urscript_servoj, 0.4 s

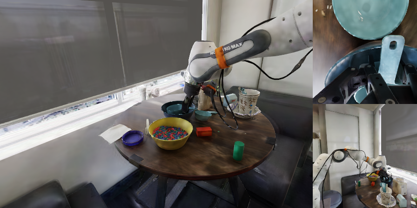R joints 19 26 -22 -93 16 130 -26, 732 24 40, 23 7 -97, -32 95 -1, 35. Camera 294 622 405, 68 -63 -38, -70 -71 -8
servoj([0.3365, 0.4564, -0.3781, -1.6158, 0.2774, 2.2621, -0.4619])
rq_move(152)

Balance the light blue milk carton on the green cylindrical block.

servoj([0.3377, 0.4280, -0.3847, -1.6053, 0.2666, 2.2315, -0.4571])
